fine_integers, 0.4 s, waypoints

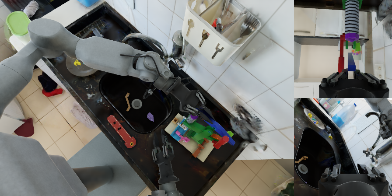R 406 -108 332, 55 81 -18, 59 -23 78, 46. L 547 -211 483, 11 -97 -24, 99 11 0, 14. Camera 293 -157 1080, 23 25 -94, 73 -68 0
40617,-10841,33160,-14031,-19267,-19867,4622,54712,-21103,48294,12856,14449,-10144,1391

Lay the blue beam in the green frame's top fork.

40704,-10838,33179,-14132,-19270,-19767,4727,54722,-21385,47894,12853,14455,-10149,0
